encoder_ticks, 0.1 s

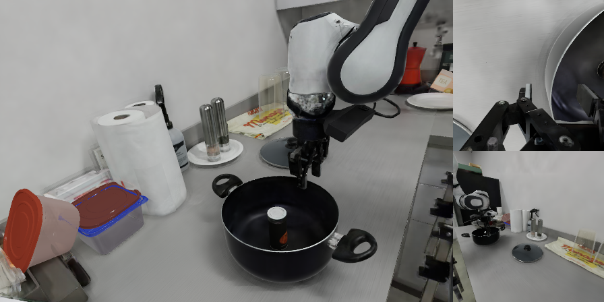R joints 11 15 0 -143 -3 159 23, 463 97 115, 0 1 -100, 14 99 1, 60. Camera 257 599 469, 60 -67 -44, -78 -61 -13
2176,2222,2046,425,2009,3854,2314,60

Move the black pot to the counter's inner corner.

2178,2282,2038,442,1998,3899,2316,60
